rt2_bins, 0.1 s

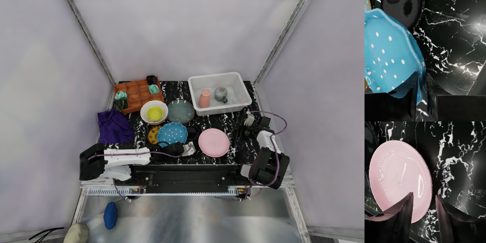R 243 -301 82, 53 48 -70, 14 -86 -49, 33. L 158 50 91, 55 -44 -71, -84 -31 -45, 9. Camera -178 15 971, 51 0 -86, 0 -100 0

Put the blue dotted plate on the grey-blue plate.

0 128 128 128 128 128 128 156 128 128 128 127 128 128 255
